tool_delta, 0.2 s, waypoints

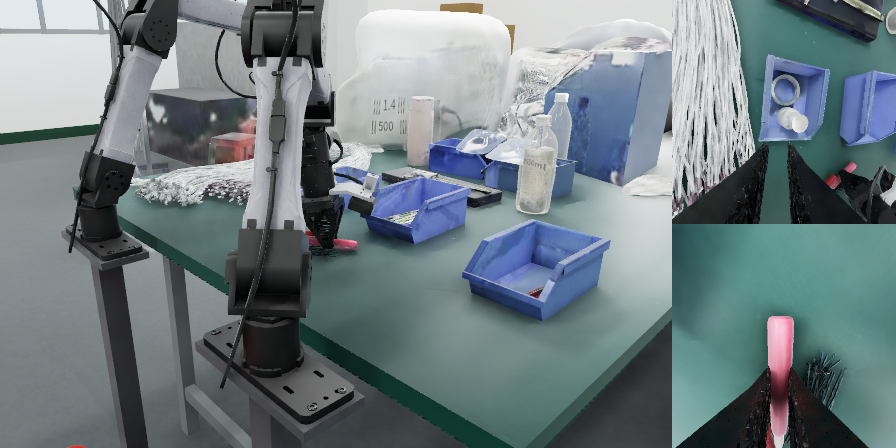R -13 342 881, 16 99 -4, -24 0 -97, 15. L -64 200 1189, 43 90 2, 68 -31 -67, 21. Camera 357, 0 33 94, 100 0 0

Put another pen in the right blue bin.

R503501487500500500496 L500500500500500500501
